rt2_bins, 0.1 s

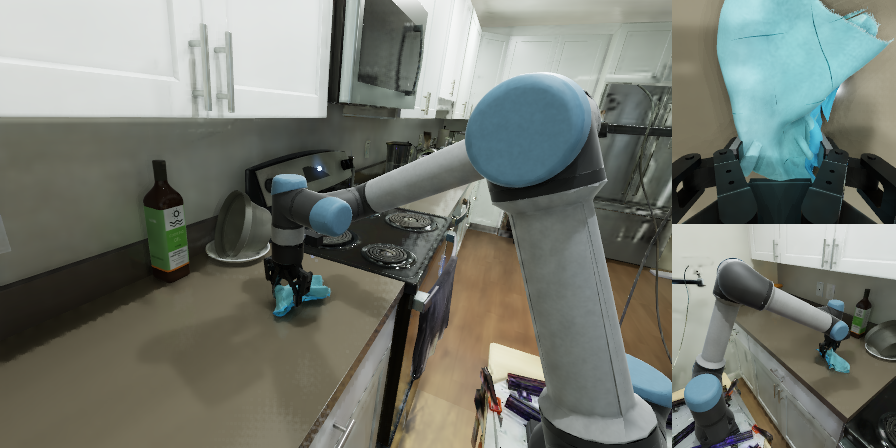R 629 -56 27, 0 0 -100, -99 16 0, 55. Camera 253 539 480, 37 -86 -34, -91 -42 7

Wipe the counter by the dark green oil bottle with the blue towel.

0 128 133 128 128 128 128 111
